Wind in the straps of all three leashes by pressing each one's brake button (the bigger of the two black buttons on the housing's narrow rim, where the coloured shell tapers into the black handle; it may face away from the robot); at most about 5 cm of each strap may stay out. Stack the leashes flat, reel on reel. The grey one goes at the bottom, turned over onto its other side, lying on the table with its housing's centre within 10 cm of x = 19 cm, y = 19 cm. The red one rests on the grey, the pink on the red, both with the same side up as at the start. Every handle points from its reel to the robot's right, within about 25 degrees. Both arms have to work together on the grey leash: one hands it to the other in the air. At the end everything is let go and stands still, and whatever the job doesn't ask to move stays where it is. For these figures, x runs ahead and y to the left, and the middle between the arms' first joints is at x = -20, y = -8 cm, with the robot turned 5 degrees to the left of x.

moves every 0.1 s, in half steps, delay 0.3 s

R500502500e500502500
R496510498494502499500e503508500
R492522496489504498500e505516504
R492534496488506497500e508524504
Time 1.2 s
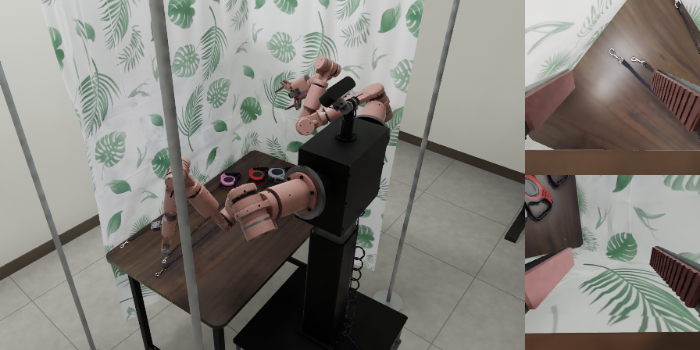C535 R520731737437562546449422535081e542724666 L414783552478596518493480598081e468752553

R490544493484508495500e511530504
R489554488480510493500e512534506
R491564487477512489500e516538508
R494574485474512489500e519542509
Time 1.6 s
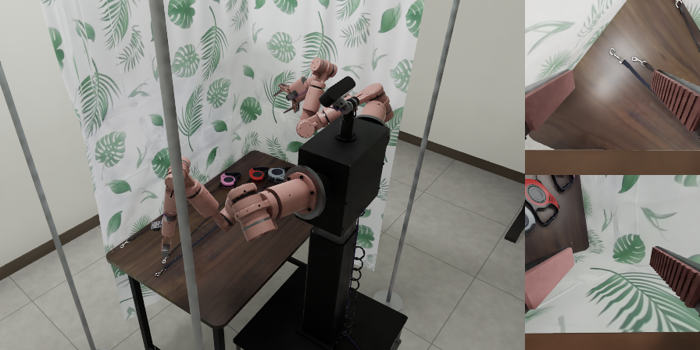C535 R518736737440567543448426543081e544728667 L414783552478596518493480598081e468752553

R497584480473514487500e523546508
R502592476471518484500e526548505
R507598472471520481500e528548504
R515600469473522480500e531548505
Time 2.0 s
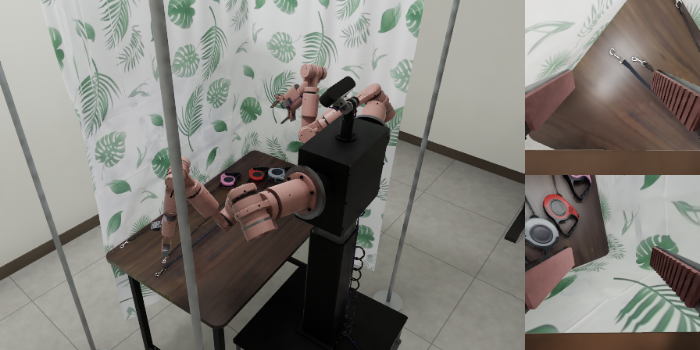C535 R516751733449579535448439560081e547736669 L414783552478596518493480598081e468752553

R524602465472522479500e532546503
R529602461472522479500e534544502
R535598460476524478500e536542501
R540592460479524478500e534540500
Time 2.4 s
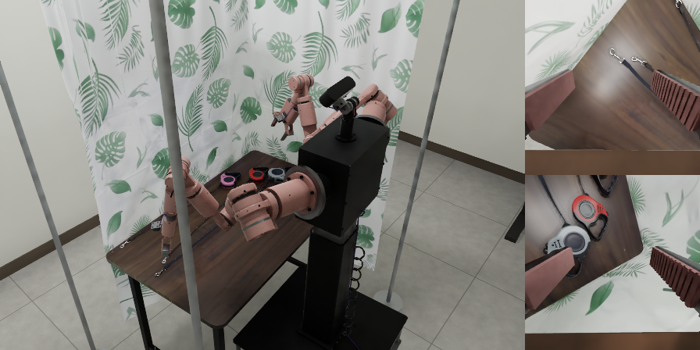C535 R518772727465591523453462580081e554747670 L414783552478596518493480598081e468752553

R542584462481522477500e532534499
R543574464483520477500e529528499
R539562469487518482500e526524498
R534548472489516486500e523520498
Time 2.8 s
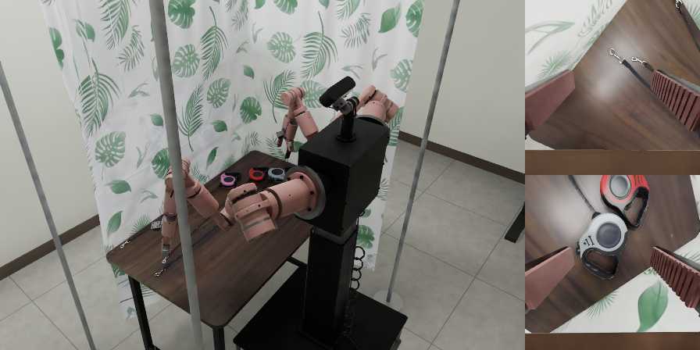C535 R526793718485598510464485592081e561755671 L414783552478596518493480598081e468752553

R526534478493512490500e516514498
R514518489496506495500e509508498
R504506495e502502499
hold
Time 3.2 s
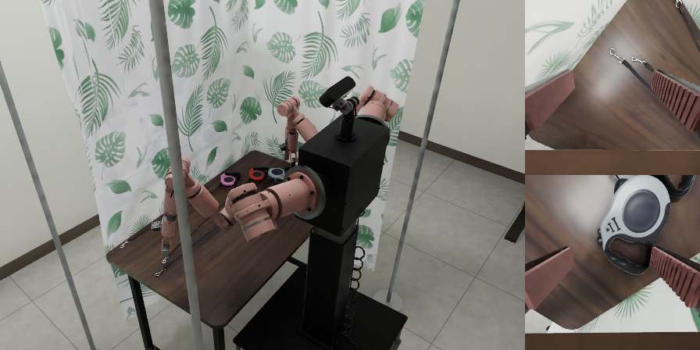C535 R533805712498600501475498597081e566760671 L414783552478596518493480598081e468752553

hold
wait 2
R500512500500502500470
R501524502500502500470
R503524500500502500479
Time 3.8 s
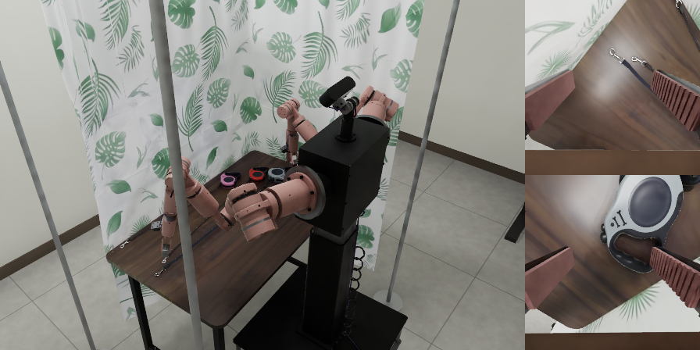C535 R535807711500600500476500597081e567761671 L414783552478596518493480598081e468752553

R503522500
R502520499
R502516499
R502514499e514512512
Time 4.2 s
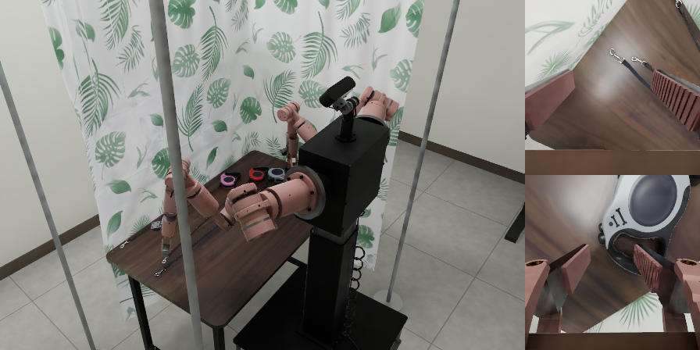C535 R535811711500600501478499597051e569762670 L414783552478596518493480598081e468752553

R500514500e516512515
R501512502
R500512500
R500512500
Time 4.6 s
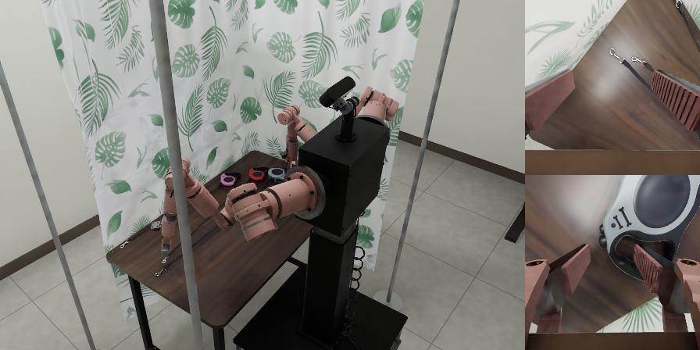C535 R535815711500600500478500598051e571764670 L414783552478596518493480598081e468752553

R502510499
R500506500e509508513
R500504500e512508516
R502506503
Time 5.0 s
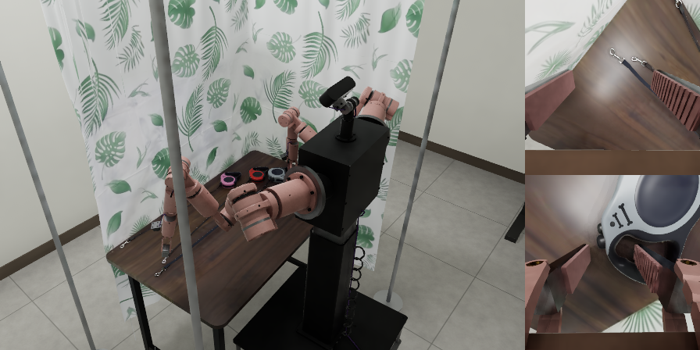C535 R535817711500600500478500597051e573765671 L414783552478596518493480598081e468752553

R500506500
R500506500
R500506500
R500506500
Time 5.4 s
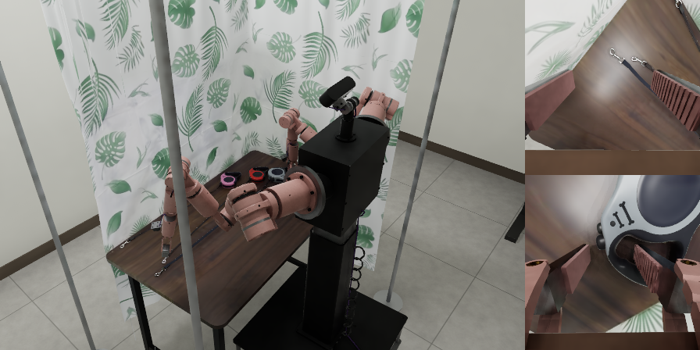C535 R535819711500600500478500598051e575767672 L414783552478596518493480598081e468752553

R500504500e509506513
R500504500e511506514
R501504502
R500504500
